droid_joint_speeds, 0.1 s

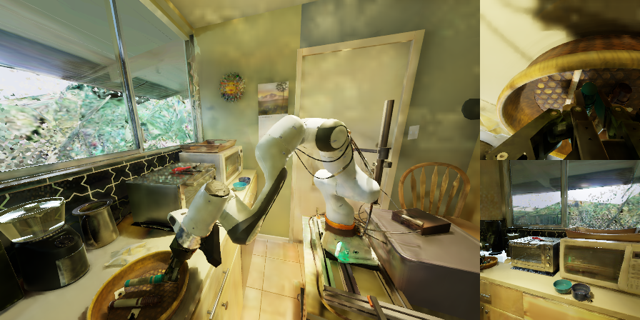R joints 51 27 -10 -108 -30 163 37, 561 496 282, 50 17 -85, -51 85 -13, 18. Camera 197 759 733, 36 -91 -22, -93 -36 -3

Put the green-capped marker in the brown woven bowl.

[0.02, 0.08, -0.04, 0.00, -0.04, 0.08, 0.07, 1.00]
